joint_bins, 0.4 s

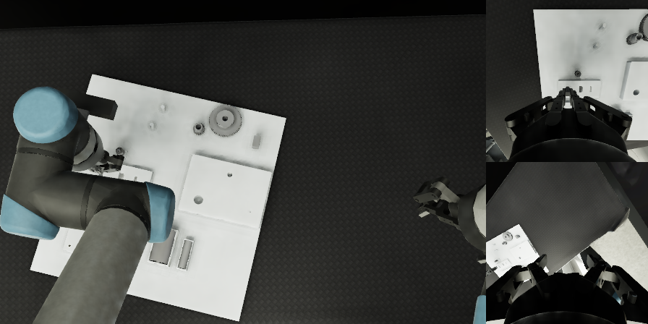R joints -204 -116 116 -89 -89 18, 331 -244 318, 0 2 -100, -67 -74 -1, 85. L joints -192 -74 120 -136 -90 5, 506 282 62, 0 0 -100, -28 -96 0, 9. Camera 246 34 1099, 24 -1 -97, -5 -100 0

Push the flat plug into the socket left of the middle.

128 128 128 128 128 128 255 128 128 128 128 128 128 0
